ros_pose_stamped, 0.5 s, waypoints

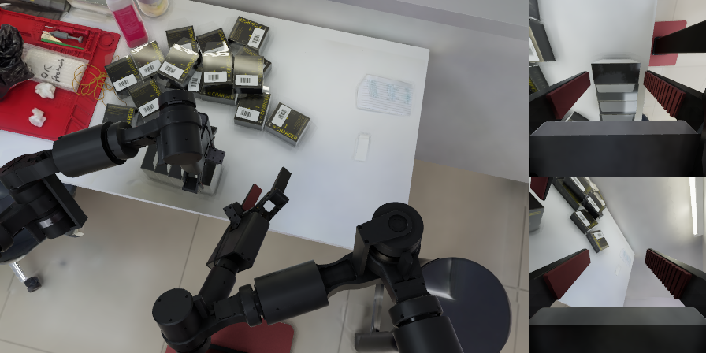R 453 -60 210, 88 -15 -44, 30 -56 78, 84. L 473 100 94, 0 0 -100, -100 3 0, 84. Camera 208 -105 1130, 26 6 -96, 23 -97 0
right_pose: {position: {x: 0.4531, y: -0.0596, z: 0.2097}, orientation: {x: 0.769, y: 0.362, z: 0.433, w: 0.301}}
right_gripper: {position: 0.0840}
left_pose: {position: {x: 0.4730, y: 0.1004, z: 0.0938}, orientation: {x: 0.698, y: -0.716, z: -0.003, w: 0.000}}
left_gripper: {position: 0.0835}

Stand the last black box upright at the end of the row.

right_pose: {position: {x: 0.4541, y: -0.0628, z: 0.2112}, orientation: {x: 0.769, y: 0.361, z: 0.433, w: 0.303}}
right_gripper: {position: 0.0856}
left_pose: {position: {x: 0.4741, y: 0.1003, z: 0.1515}, orientation: {x: 0.699, y: -0.715, z: -0.001, w: 0.002}}
left_gripper: {position: 0.0856}
